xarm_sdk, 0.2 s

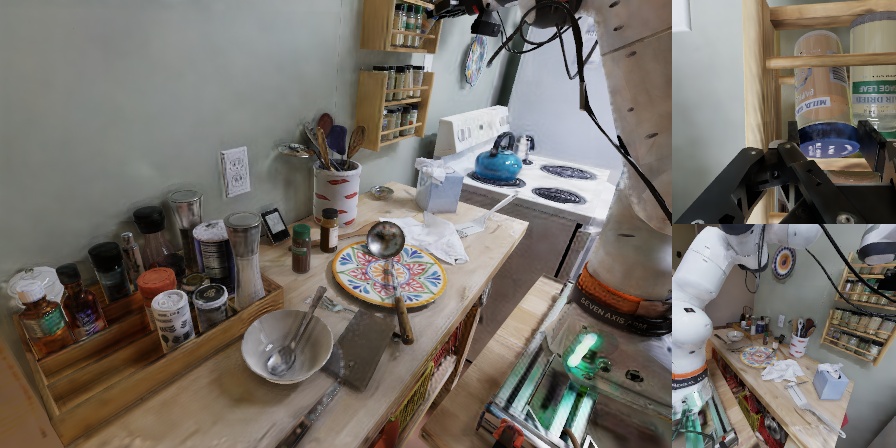R 696 -431 589, 97 -1 -26, 1 100 0, 49. Camera 28 646 459, 62 -63 -46, -69 -72 5
arm.set_servo_cartesian([695.7, -431.4, 588.6, 179.6, 75.1, 178.9])
arm.set_gripper_position(472)

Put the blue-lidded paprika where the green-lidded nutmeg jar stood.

arm.set_servo_cartesian([701.9, -439.5, 590.2, 179.9, 67.0, 178.0])
arm.set_gripper_position(89)
